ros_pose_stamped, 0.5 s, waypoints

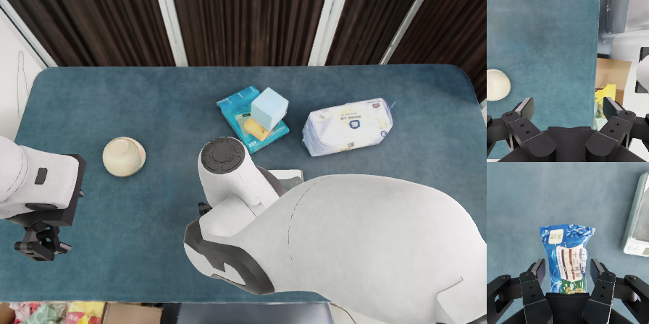R 412 -10 73, 1 1 -100, 19 -98 -1, 56. L 328 247 310, -1 -1 -100, -100 -1 1, 85. Camera 183 -54 856, 43 2 -90, 2 -100 -1
right_pose: {position: {x: 0.4117, y: -0.0102, z: 0.0728}, orientation: {x: -0.995, y: -0.097, z: -0.004, w: 0.003}}
right_gripper: {position: 0.0558}
left_pose: {position: {x: 0.3283, y: 0.2468, z: 0.3099}, orientation: {x: 0.711, y: -0.704, z: 0.000, w: 0.009}}
left_gripper: {position: 0.0849}

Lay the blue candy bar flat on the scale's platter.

right_pose: {position: {x: 0.4946, y: -0.1320, z: 0.0734}, orientation: {x: -0.995, y: -0.099, z: -0.003, w: 0.003}}
right_gripper: {position: 0.0559}
